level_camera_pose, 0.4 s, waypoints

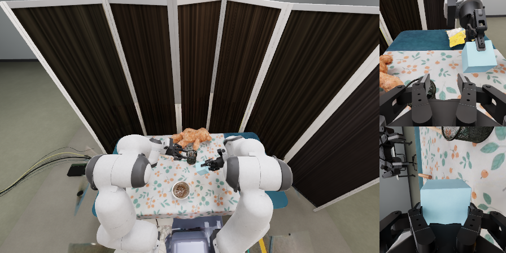R 115 965 530, -86 51 -7, 51 86 2, 60. L -27 925 619, 88 47 5, 4 1 -100, 45. Camera 1131, 1 71 70, 100 -1 0
R529741383414551493551586502060 L493731405588547505504501400045

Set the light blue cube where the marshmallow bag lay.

R534745373437578497578563503020 L500732419565576503504500400045
